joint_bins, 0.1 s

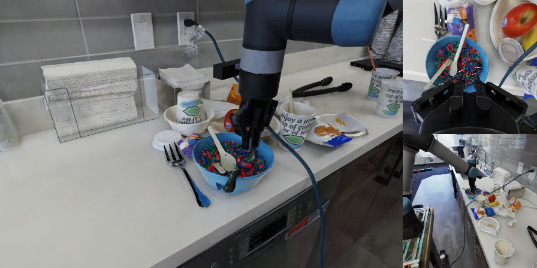R joints -160 -64 103 -129 -90 10, 510 330 91, 1 0 -100, 17 -99 0, 20. Camera 194 658 361, 73 -47 -50, -54 -84 0

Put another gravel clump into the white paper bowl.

128 130 129 126 128 128 60
